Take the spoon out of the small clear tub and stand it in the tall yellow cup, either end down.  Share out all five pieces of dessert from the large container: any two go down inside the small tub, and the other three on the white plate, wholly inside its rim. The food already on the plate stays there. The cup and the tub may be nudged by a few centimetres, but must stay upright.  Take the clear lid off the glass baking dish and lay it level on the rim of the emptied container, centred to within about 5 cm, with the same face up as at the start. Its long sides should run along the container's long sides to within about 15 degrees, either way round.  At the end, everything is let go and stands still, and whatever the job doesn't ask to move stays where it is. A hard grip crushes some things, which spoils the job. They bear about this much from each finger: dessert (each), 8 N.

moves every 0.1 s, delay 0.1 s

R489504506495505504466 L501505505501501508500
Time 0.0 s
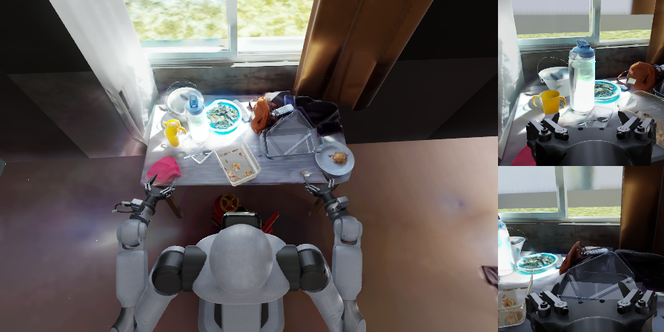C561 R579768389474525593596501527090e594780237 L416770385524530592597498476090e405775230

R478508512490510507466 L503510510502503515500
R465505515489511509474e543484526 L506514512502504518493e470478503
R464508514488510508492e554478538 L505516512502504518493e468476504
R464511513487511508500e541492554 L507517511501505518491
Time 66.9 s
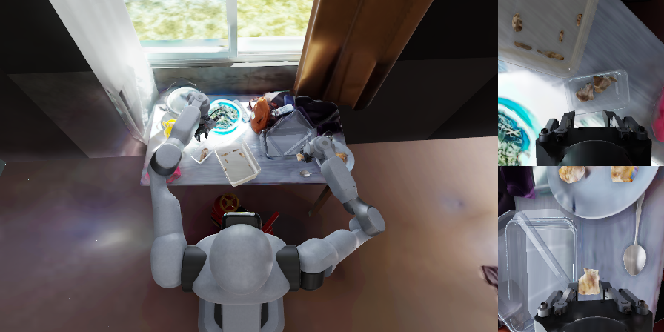C561 R581807433493594535511535407031e619752323 L445801452491600503428496431043e428710364

R535506509494502500500
R535507509494502500500
R534507509494501501500e490501513
R534509508493502501500e488501515
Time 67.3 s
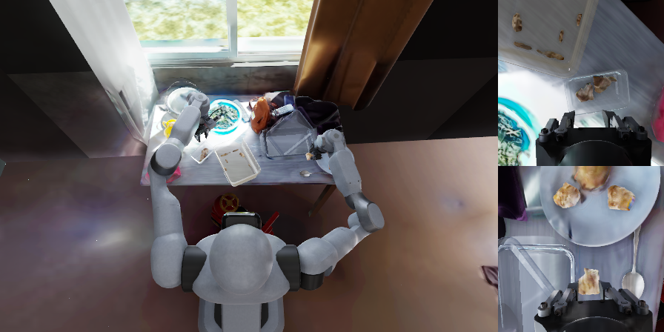C561 R594811436493596526511527404031e617751328 L445801452491600503428496431043e428710364

R534507509493503501500
R535506509494502501500
R535509508493502500500
R535512507492502500500
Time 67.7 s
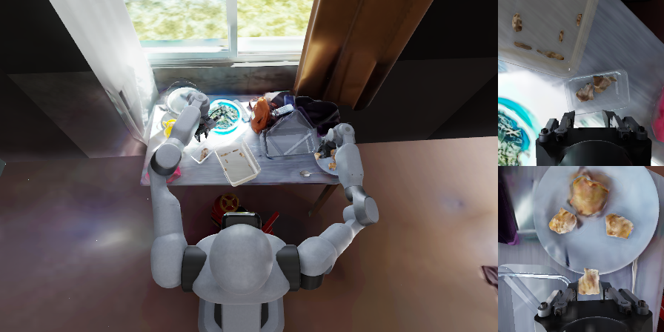C561 R608814439492598517509518402031e613749334 L445801452491600503428496431043e428710364

R528518507495502501500
R525525505
R515526501
R506522500
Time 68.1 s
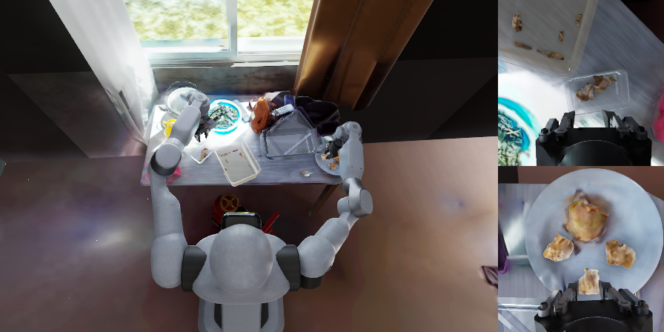C561 R617822440492599513507514401031e608747340 L445801452491600503428496431043e428710364

R501512501
R501506499
R501501500500500499512
R500500500500500499512
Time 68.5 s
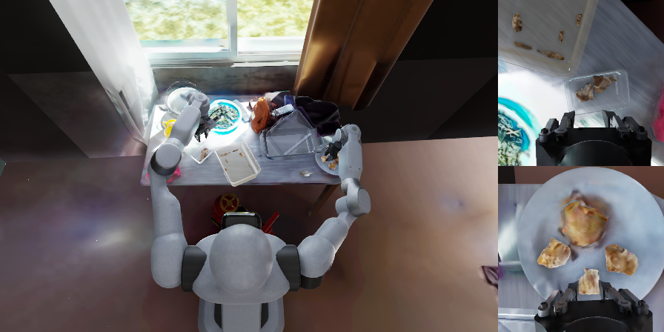C561 R617825440492599513507513401033e607748341 L445801452491600503428496431043e428710364

R500500500500499500509
hold
Re498504500
Re498504500
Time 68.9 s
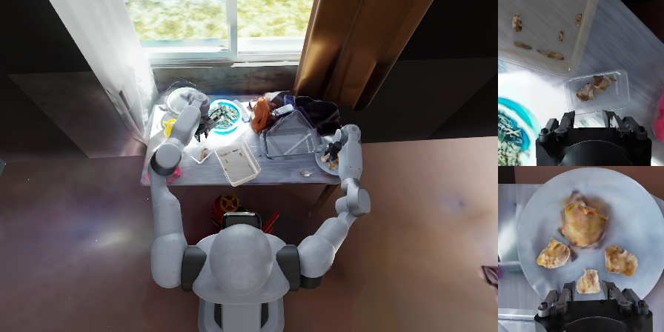C561 R618825441492599513507514401041e607748341 L445801452491600503428496431043e428710364

R498500501
hold
hold
R499482501
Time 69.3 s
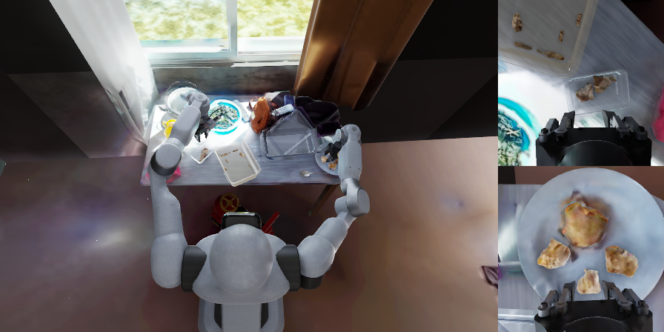C561 R617825440492599512507513401041e608748340 L445801452491600503428496431043e428710364

R499464501501500500500
R493456512509501499500
R487459518515501498500
R482474517516499498513
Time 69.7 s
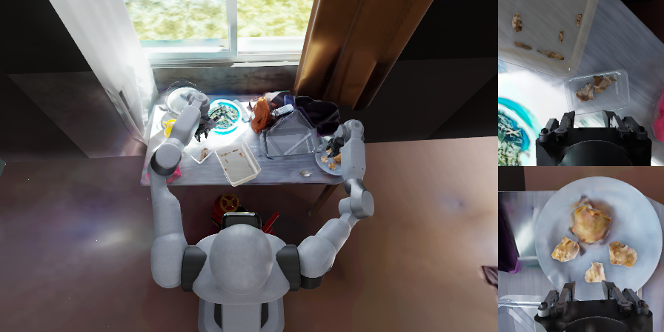C561 R614810445494597525506526404043e612748336 L445801452491600503428496431043e428710364

R482484516515498498513
R483489515515499498523
R483489516516500497516
R483491517516500497523
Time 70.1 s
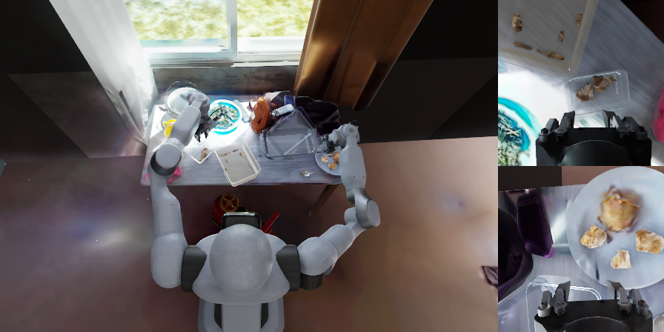C561 R609805451497590543507544410065e616752329 L445801452491600503428496431043e428710364

R482493517515500498516e499519486
R482495517515500498519e497520488
R480496519516500498512
R479500519515500498507
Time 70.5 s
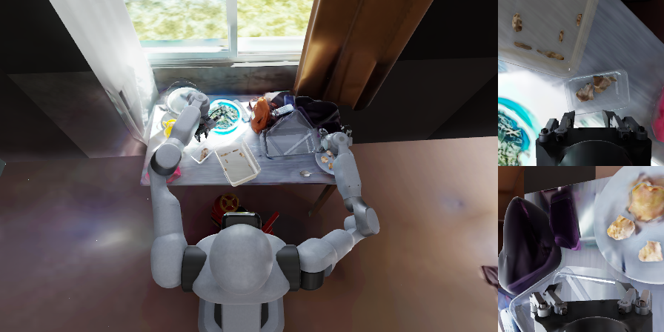C561 R602803459500578562509562422087e616759324 L445801452491600503428496431043e428710364

R481503517512500499500
R484504514510500499500
R492502508506500499500
R493503506505500499500
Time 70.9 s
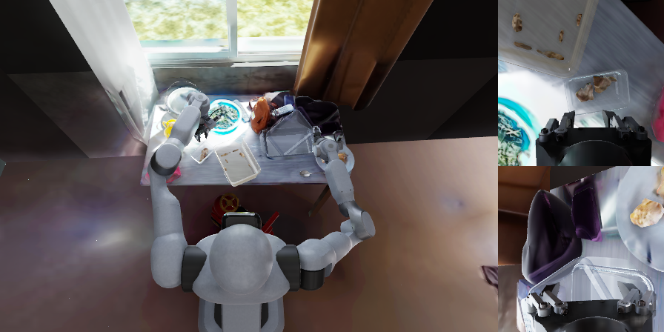C561 R596804465501569573510572432088e614764321 L445801452491600503428496431043e428710364

R494501508506500499500
R492504506505500499500
R494503505504500499500
R495503505503500499500
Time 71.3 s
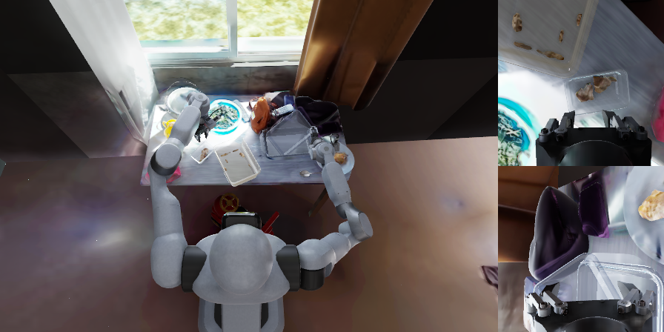C561 R593804468502563578511577437088e612766321 L445801452491600503428496431043e428710364

R496503505503500499500
R496503505504501499500e493510499
R497504505504501500500e493510498
R498502503
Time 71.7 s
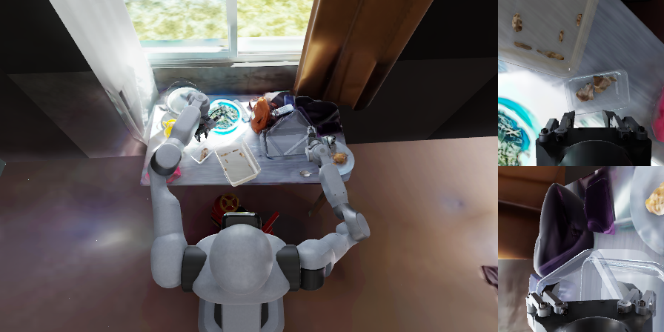C561 R590806470502559581511580441088e610768321 L445801452491600503428496431043e428710364

R503500501
R504499500
R503499500
R502499500
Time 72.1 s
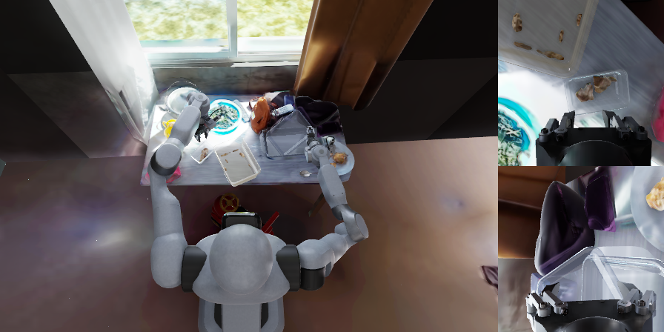C561 R591806470502558581511581442088e610769321 L445801452491600503428496431043e428710364

hold
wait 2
R499512505
R498523510501500499500
R497526513
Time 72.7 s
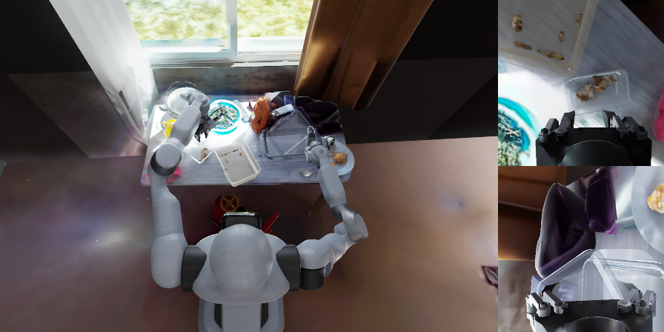C561 R591809472503557582511581443088e608770322 L445801452491600503428496431043e428710364

R498521515
R501514517
R501513516
R500512516
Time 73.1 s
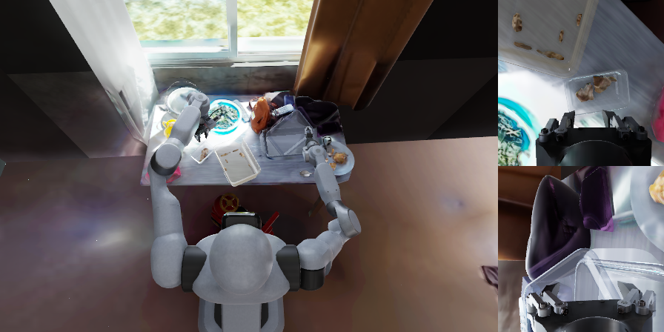C561 R591817479503557582512581443088e603771327 L445801452491600503428496431043e428710364

R500512516
R500509507501500500494
R501506497501500500494
R501506492500500500481
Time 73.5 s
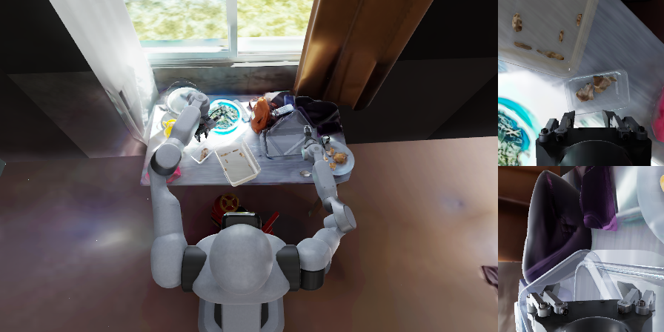C561 R591819482503556583512582444083e601772329 L445801452491600503428496431043e428710364

R501506491500500500484
R501504491503501500462e501509488
R501503490504501500469e501511485
R500498491507501500460
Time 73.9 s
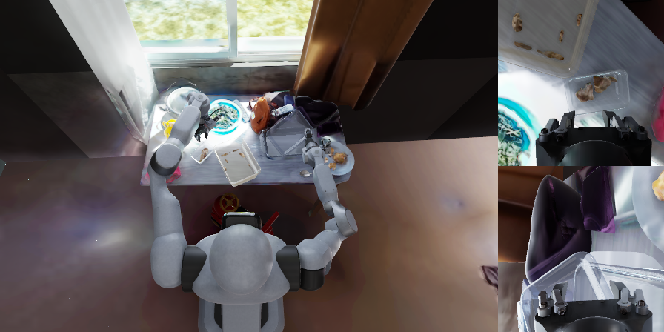C561 R592817479504551586511585449047e602775324 L445801452491600503428496431043e428710364

R500494491510502500467
R500487493514503499465
R500481495517503499478
R499479495517503501480
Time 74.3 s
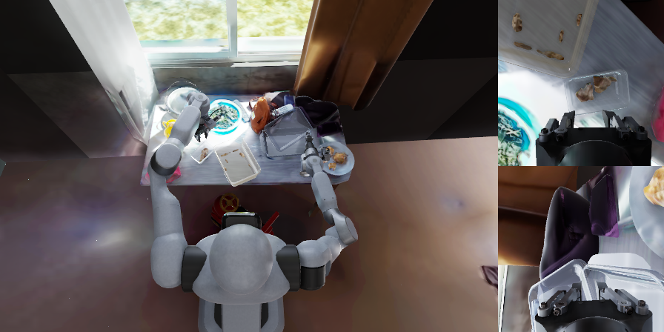C561 R593811477509531595511594468013e601779317 L445801452491600503428496431043e428710364

R499478494516504503486
R499468494515504505489
R498460493513503506490
R497450492511502508491
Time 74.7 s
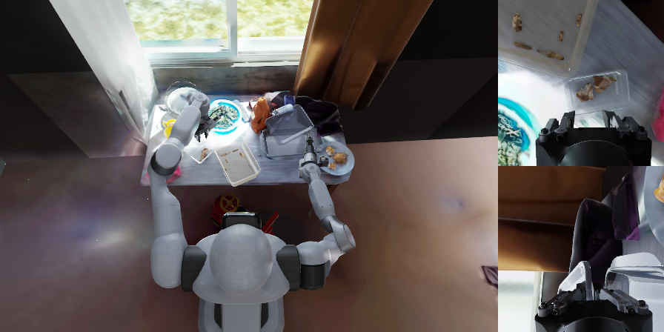C561 R593798474513513598504599486008e600784311 L445801452491600503428496431043e428710364

R496445491510501509492e496508488
R498464495506500505492e495507492
R498486498502500502492
R498499500
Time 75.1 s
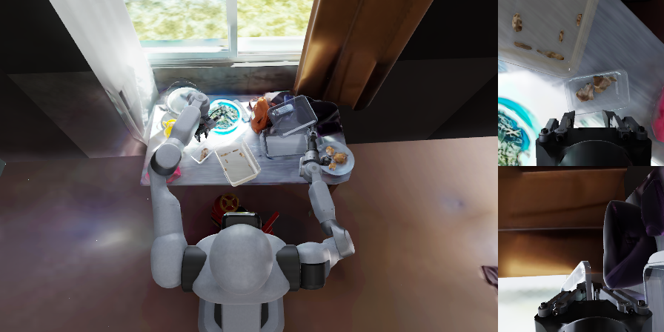C561 R593787472513507599498600493008e599785309 L445801452491600503428496431043e428710364

R498499500
R499498500
R499498500
hold
hold
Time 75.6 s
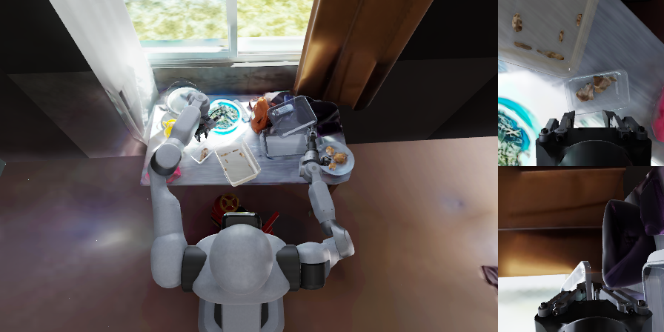C561 R593787472513507599498600493008e599785308 L445801452491600503428496431043e428710364

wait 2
R498500500
R496500499500498500492
R492500497500496500492
R490501496500495500492
R486500494500493500492
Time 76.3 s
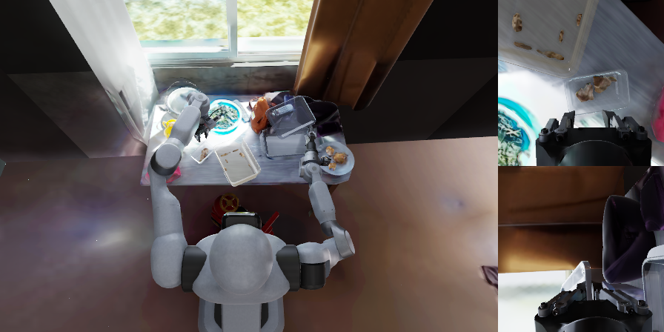C561 R590787471509507599498600493008e600785307 L445801452491600503428496431043e428710364

R483500493500492500492
R480500492500490500492
R476501492500489500492
R475501490500488499492
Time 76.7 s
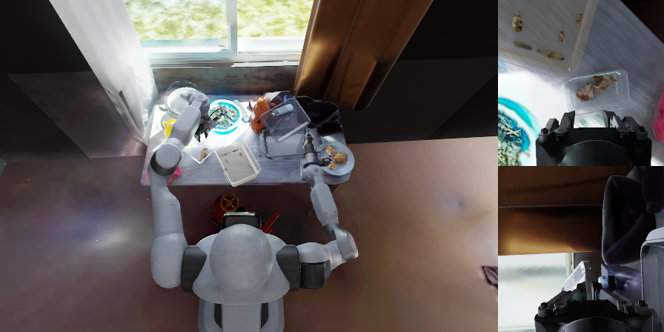C561 R582786469495507600499600493008e603784305 L445801452491600503428496431043e428710364

R471501489499487499492
R470501489499486498492
R468501490499485498492
R467502490498484498492e504496501
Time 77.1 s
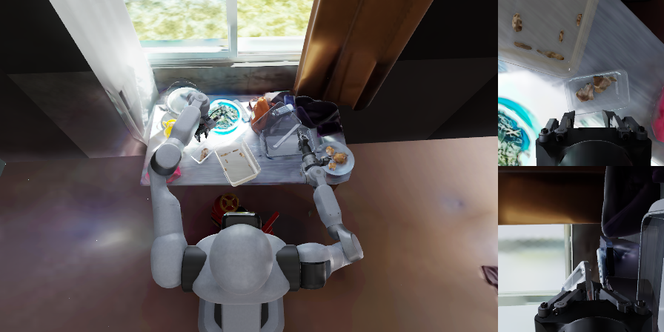C561 R567787464472509596503600492008e607781304 L445801452491600503428496431043e428710364

R467501490498484497492e503496504
R468502491499485496492
R467504492499484496492
R480505496499490498492
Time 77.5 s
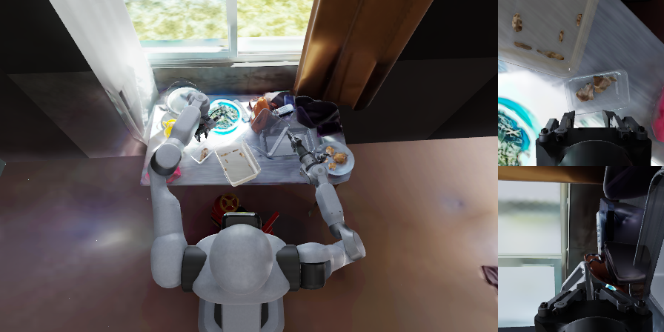C561 R554788460453512587510599491008e608779306 L445801452491600503428496431043e428710364

R481505497499491497492
R471507494499486496492
R479505496500490497492
R481506499500491497492
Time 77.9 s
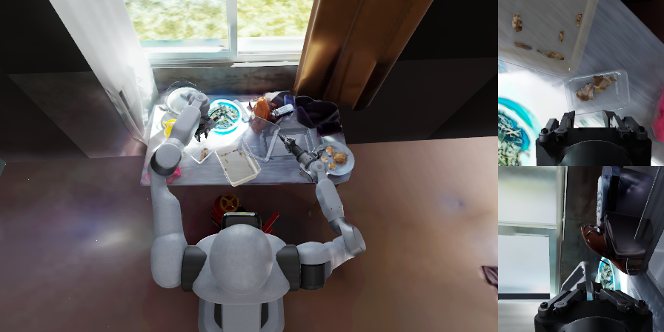C561 R545790459441515579515599493008e608777311 L445801452491600503428496431043e428710364

R470509496499486496492
R478505498499490497492
R481506500500491497492e502487518
R472510497500487496492e500483525
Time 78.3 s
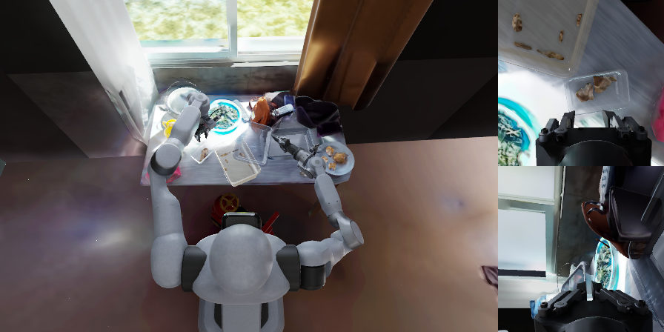C561 R535791458431517570519598495008e606775317 L445801452491600503428496431043e428710364

R467512497500484495492
R468512499500485495492
R471512501500487495492
R472511501501487495492
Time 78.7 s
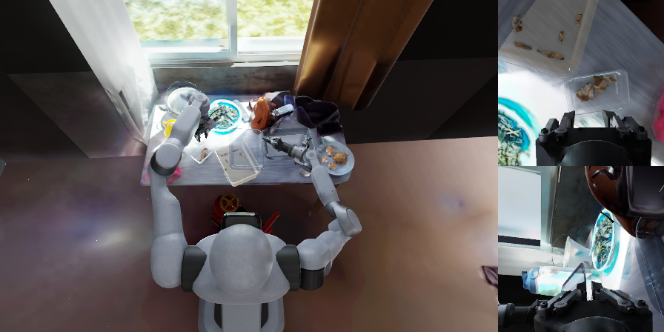C561 R519795456417521552526596502008e604765331 L445801452491600503428496431043e428710364

R476513500501488495492e499451541
R482514500500490494492
R491512501500494495493
R491507501500495497493
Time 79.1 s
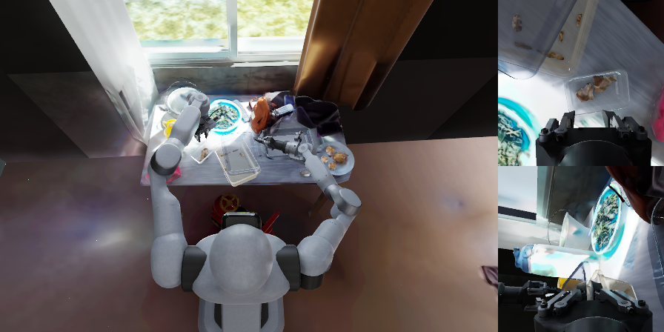C561 R512798456413525542531595506008e603753342 L445801452491600503428496431043e428710364

R491506500500495498493e489477520
R491506501500495498493
R496506502500497498493
R498505502500498498493
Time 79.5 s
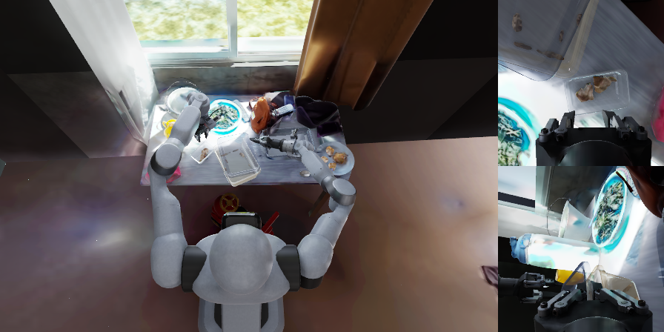C561 R508800456411527536532594509008e598746349 L445801452491600503428496431043e428710364

R497503501501497498493
R495502501501497499493
R497503501
R499503501500499499493
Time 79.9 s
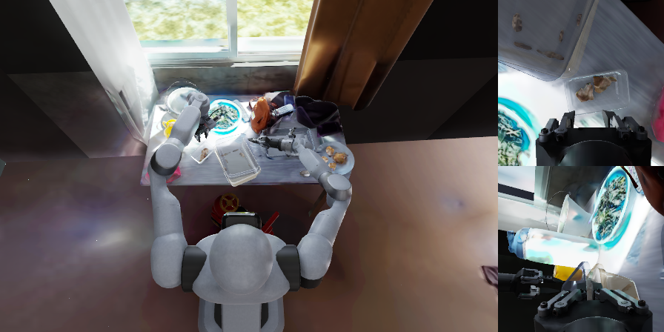C561 R506801456410528533533594511008e595743352 L445801452491600503428496431043e428710364

R498501501500498499493e492489509
Re493490507
R502502501
R503501502
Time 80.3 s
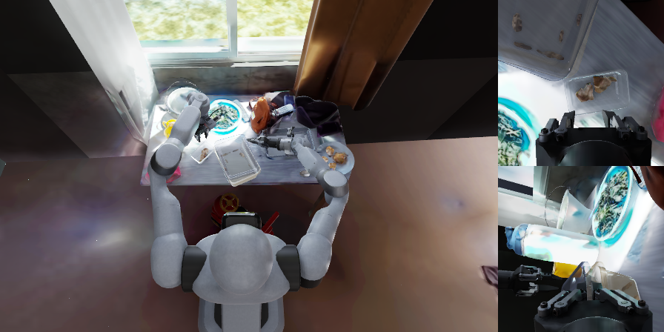C561 R504802456409528531533594511008e593742354 L445801452491600503428496431043e428710364

R503500502
R503500502
R502500501
hold
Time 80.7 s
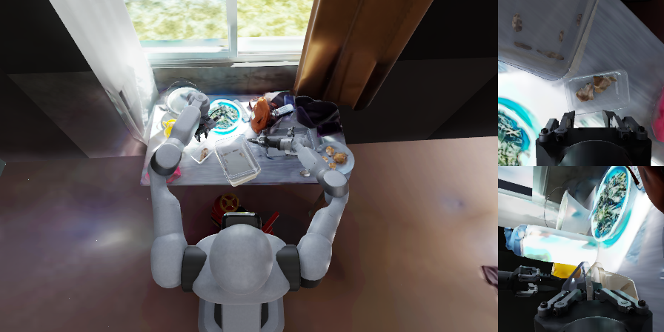C561 R505802456409528532533594511008e593742354 L445801452491600503428496431043e428710364

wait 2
R501504500
R500509500
R500512500
R499513499
R501510500e494497504
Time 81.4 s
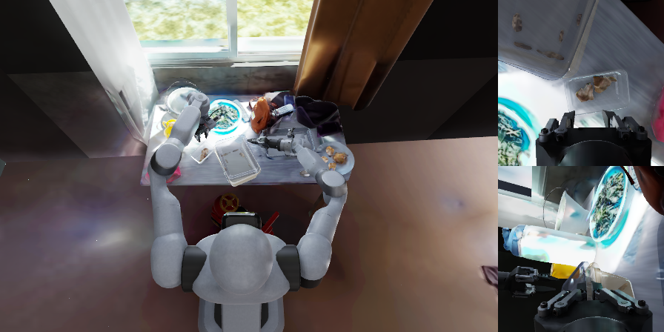C561 R505805456409528532533594511008e591742355 L445801452491600503428496431043e428710364

R501508499e494495505
R500507499
R500503500
R499502500500500500514
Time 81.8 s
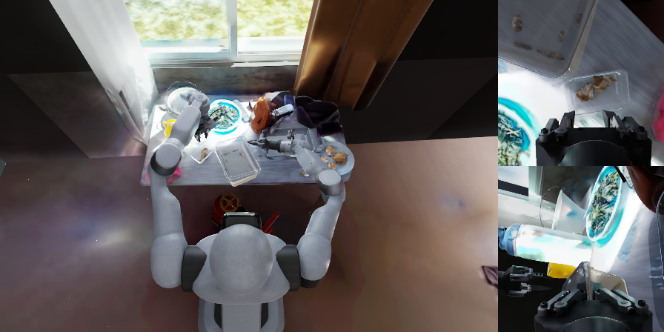C561 R505807456410528532533594511008e590742355 L445801452491600503428496431043e428710364

R500501500500500500508
R499501500500500500506
hold
hold
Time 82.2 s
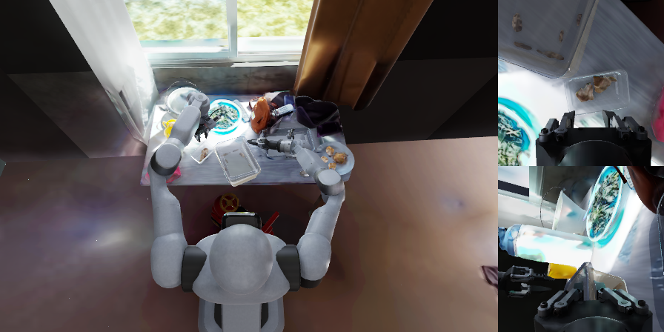C561 R505807456409528532533594511015e590742356 L445801452491600503428496431043e428710364

hold
R501501499500500500506
R502500499500500500506
R511497496500500500505e508489499
R521494493e515485497
R526490493500502499500
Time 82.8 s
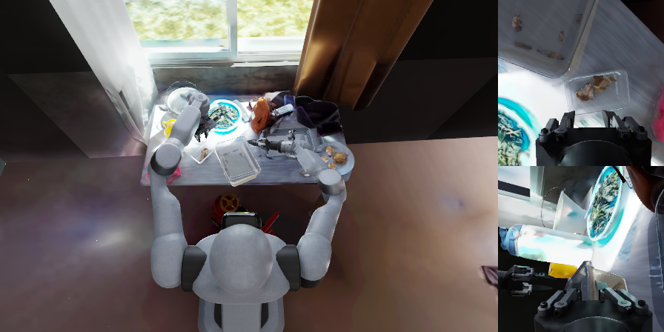C561 R509806455409528532533594511021e593739354 L445801452491600503428496431043e428710364

R523485494500505499500
R519480494500507500506
R516477494500507501506
R515477494500507501507
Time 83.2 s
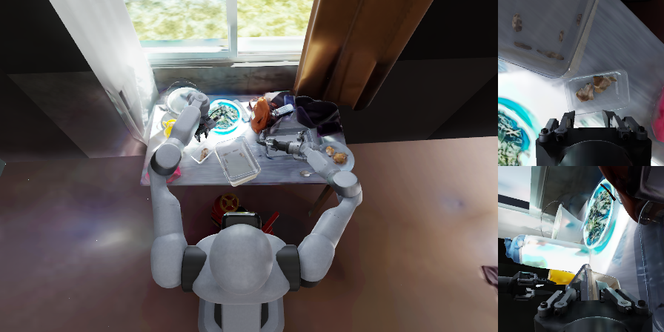C561 R520800454414529541535593508025e605733348 L445801452491600503428496431043e428710364

R515477494500508501500
R508484495500505501500
R499492496
R496498498
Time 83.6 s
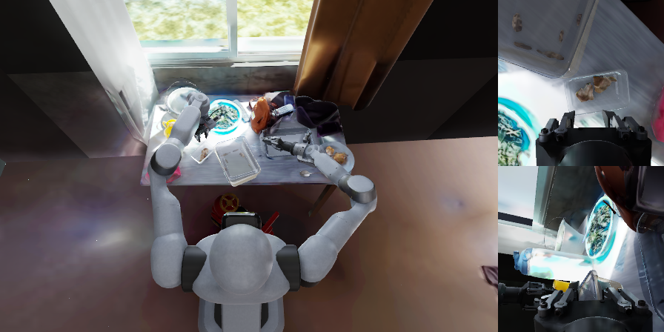C561 R524795452417529547535593505029e612729343 L445801452491600503428496431043e428710364

R499498500
R499498500
R499498500
R499498500
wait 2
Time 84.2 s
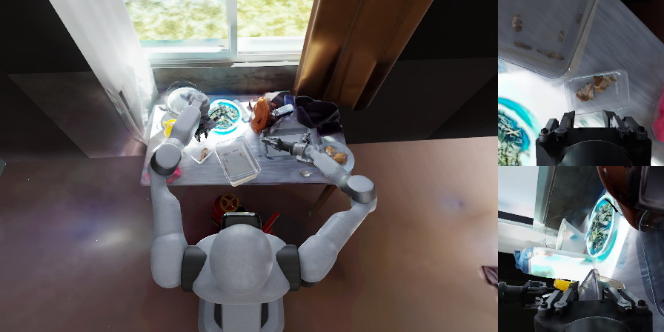C561 R523794452417529547535594505029e612729343 L445801452491600503428496431043e428710364

hold
hold
hold
hold
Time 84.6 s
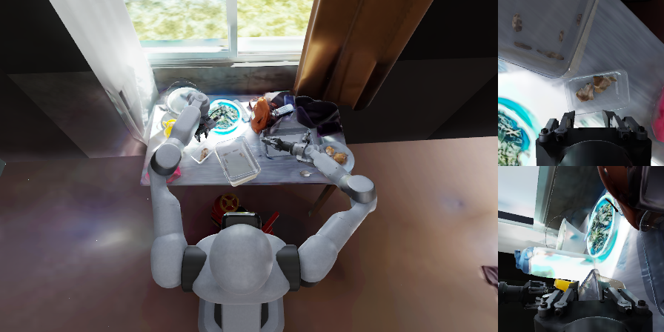C561 R523794452417529547535594505029e612729343 L445801452491600503428496431043e428710364

hold
hold
hold
hold
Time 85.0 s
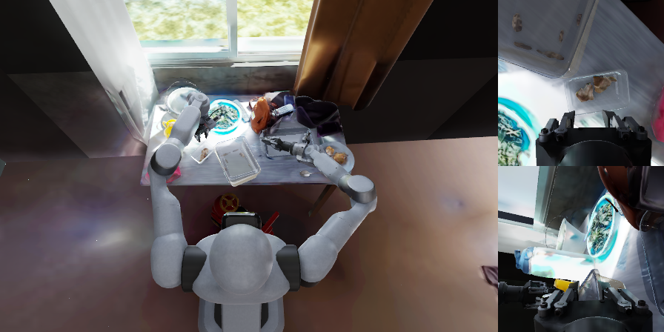C561 R523794452417529547535594505029e612729343 L445801452491600503428496431043e428710364

hold
hold
hold
hold
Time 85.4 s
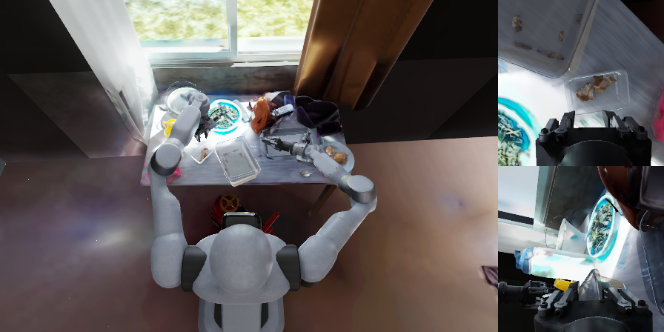C561 R523794452417529547535594505029e612729343 L445801452491600503428496431043e428710364

done
